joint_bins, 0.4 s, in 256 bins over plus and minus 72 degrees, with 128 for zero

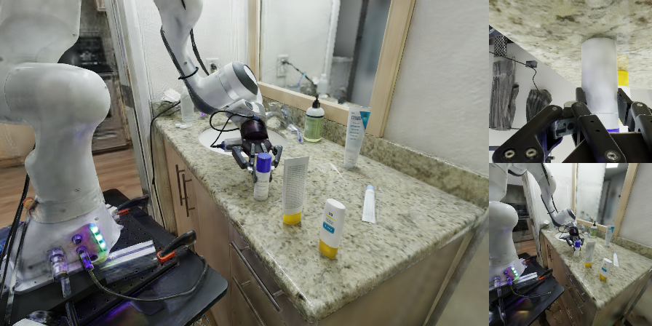R joints 32 24 -38 -131 -37 111 141, 361 -223 61, -53 -68 -51, 81 -59 -5, 34. Camera -92 -594 388, 65 62 -44, 69 -72 0

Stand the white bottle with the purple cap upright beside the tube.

128 127 128 127 128 129 128 0
